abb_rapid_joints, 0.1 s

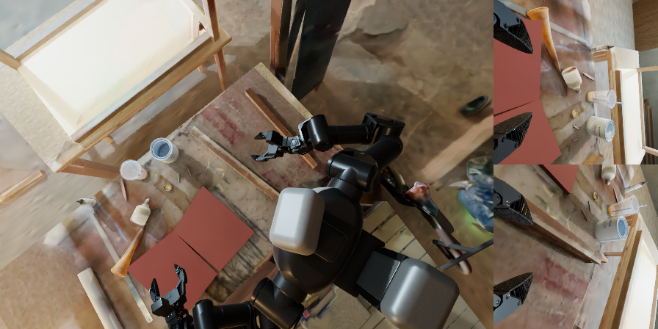R joints 34 -48 -11 -150 -65 49 -26, 343 -200 169, 68 28 -68, 34 -94 -4, 76. L joints 13 17 44 -132 -19 54 -80, 378 445 228, 74 -30 -60, -40 -92 -3, 92. Camera 241 13 1335, 7 -11 -99, -85 -53 0
T_ROB_R: MoveAbsJ [34.1,-48.5,-10.6,-149.9,-65.1,49.3,-25.8], vmax, fine, tool0;
T_ROB_R: g_MoveTo 76.3;
T_ROB_L: MoveAbsJ [12.9,16.6,44.3,-131.9,-18.7,54.0,-80.0], vmax, fine, tool0;
T_ROB_L: g_MoveTo 92.4;

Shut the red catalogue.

T_ROB_R: MoveAbsJ [58.8,-52.2,-39.8,-144.8,-49.6,37.5,14.5], vmax, fine, tool0;
T_ROB_R: g_MoveTo 87.4;
